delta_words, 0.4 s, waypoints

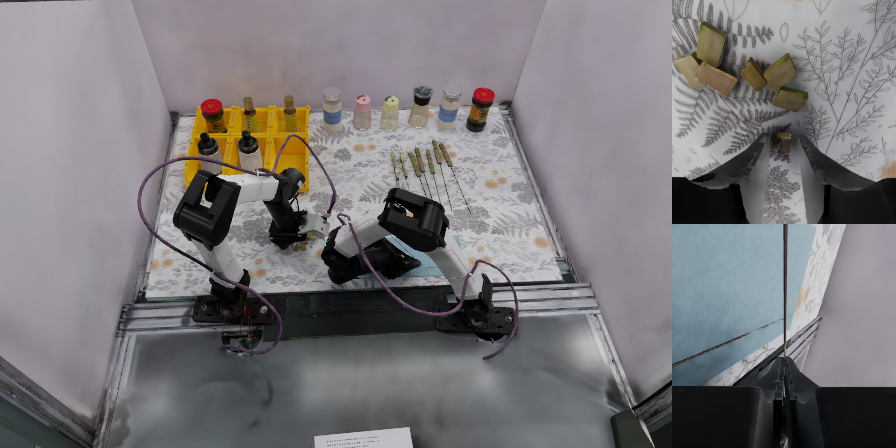R 204 1109 723, 75 43 50, 35 -90 25, 1. L -137 1139 804, 26 96 -4, -17 0 -98, 22. Camera 1155, 0 79 61, 100 0 0

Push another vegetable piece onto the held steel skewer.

R right 0 tipaway 0 close 1 L close 10
